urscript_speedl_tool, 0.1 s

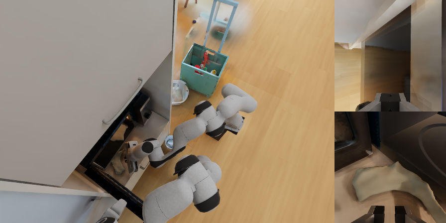R -278 1278 252, -59 80 -8, -25 -8 97, 12. L -234 1062 -48, 29 83 47, 45 -56 70, 0. Camera 1789, 0 90 43, 100 0 0

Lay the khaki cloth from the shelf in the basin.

speedl(in_tool([0.041, -0.076, 0.093, 0.24, 0.18, -0.18]), a=5) # right
rq_move(214) # right
speedl(in_tool([0.000, 0.000, 0.000, 0.00, 0.00, 0.00]), a=5) # left
rq_move(255) # left
